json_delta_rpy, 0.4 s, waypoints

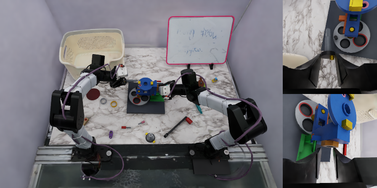R 325 -62 129, 27 86 -44, 75 9 65, 28. L 376 139 135, 25 -82 -51, -96 -16 -21, 34. Camera -168 55 940, 49 -1 -87, -1 -100 1

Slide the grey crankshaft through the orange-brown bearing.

{"right": {"position": {"x": -0.3, "y": 5.2, "z": 5.7}, "rotation": {"roll": 1.2, "pitch": -1.5, "yaw": 1.5}, "grip": 0.32}, "left": {"position": {"x": -14.1, "y": -7.0, "z": 0.4}, "rotation": {"roll": -3.4, "pitch": 2.9, "yaw": -5.3}, "grip": 0.00}}
